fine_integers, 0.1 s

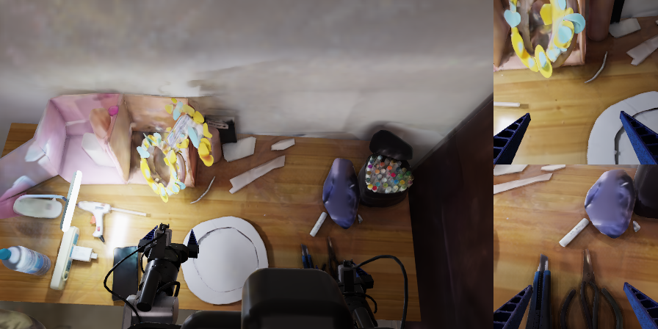R 239 -228 96, 80 10 -59, 13 -99 1, 103. L 335 249 112, 85 -6 -52, -9 -100 -2, 103. Camera 61 53 1311, 38 -1 -93, 1 -100 2
23931,-22773,9645,-27473,-1892,-13971,10340,33536,24887,11159,27134,-1339,15266,10340

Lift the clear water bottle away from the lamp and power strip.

23931,-22773,9645,-27473,-1892,-13972,10340,31254,30852,12243,27264,347,16596,10340
